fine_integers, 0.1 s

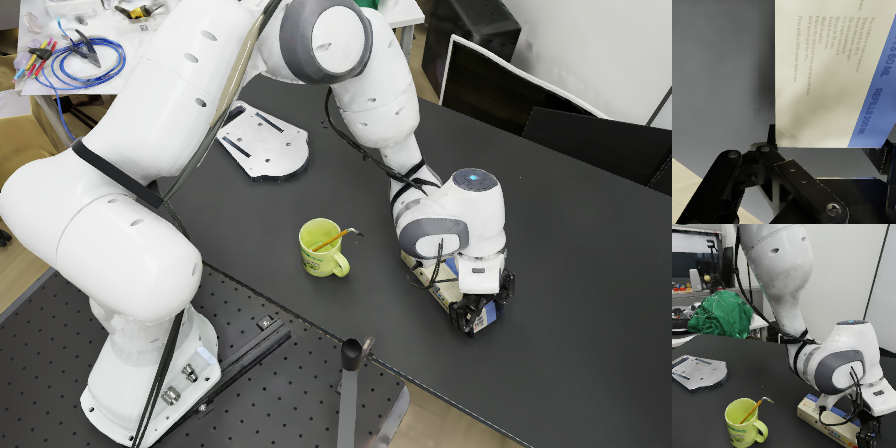R 374 -418 24, -15 -33 -93, 91 -42 0, 71. Camera -144 -395 1010, 48 29 -83, 51 -86 0
37353,-41811,2356,24517,15630,-4598,7131

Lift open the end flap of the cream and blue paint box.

36985,-42629,2798,23221,14923,-6831,3178
